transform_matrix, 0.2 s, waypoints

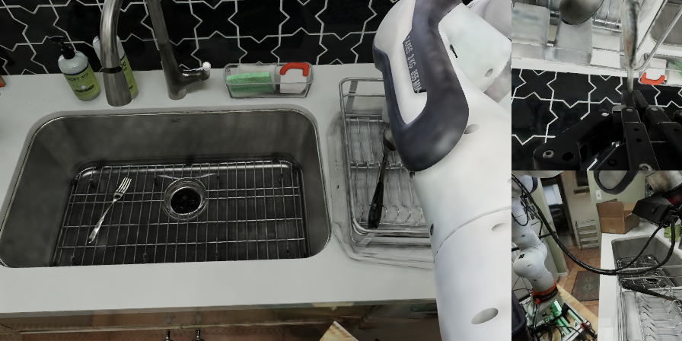R 294 -592 278, 46 -35 -82, 63 78 2, 6. Camera 138 -32 778, 37 -38 -85, -74 -67 -2
matrix: -0.632 0.626 0.457 0.294 0.520 0.780 -0.348 -0.592 -0.574 0.018 -0.819 0.278; gripper: 0.006

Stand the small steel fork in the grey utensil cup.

matrix: -0.639 0.610 0.467 0.295 0.504 0.792 -0.345 -0.598 -0.581 0.015 -0.814 0.282; gripper: 0.000
